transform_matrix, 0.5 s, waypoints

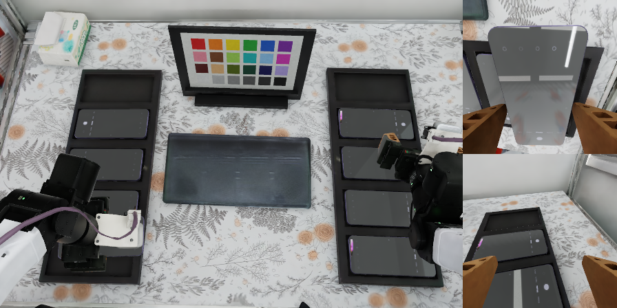R 375 -353 101, 90 -17 -40, -19 -98 -1, 98. L 183 264 82, 13 -3 -99, -99 -6 -12, 75. Camera -6 -3 863, 42 3 -91, 2 -100 -2
right matrix: 0.388 -0.193 0.902 0.375 -0.084 -0.981 -0.174 -0.353 0.918 -0.008 -0.396 0.101; gripper: 0.098
left matrix: 0.057 -0.990 0.126 0.183 -0.998 -0.061 -0.028 0.264 0.036 -0.124 -0.992 0.082; gripper: 0.075

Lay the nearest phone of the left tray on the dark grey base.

right matrix: 0.387 -0.193 0.902 0.375 -0.084 -0.981 -0.174 -0.353 0.918 -0.008 -0.396 0.101
left matrix: 0.680 -0.730 0.068 0.260 -0.732 -0.681 0.016 0.132 0.035 -0.061 -0.998 0.091; gripper: 0.063
